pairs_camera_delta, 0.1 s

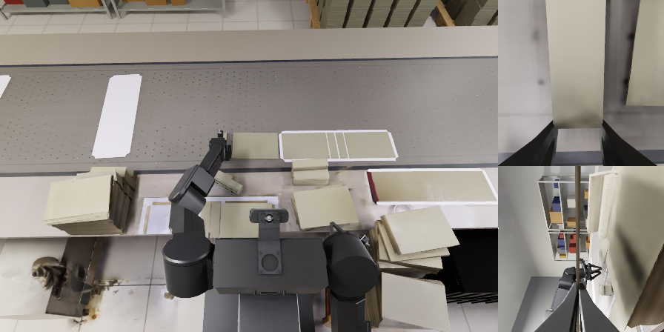R 328 231 1157, -30 -83 47, -1 50 87, 2. L -130 -36 1440, 1 34 94, 100 -2 -1, 37. Camera 1249, -1 -50 -86

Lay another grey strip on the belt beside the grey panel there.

R: position x=+0 y=+0 z=+0 rotation rx=-0.1 ry=-0.1 rz=+0.0 grip=-2 | L: position x=+5 y=+8 z=+7 rotation rx=-0.6 ry=-0.4 rz=+1.3 grip=-9
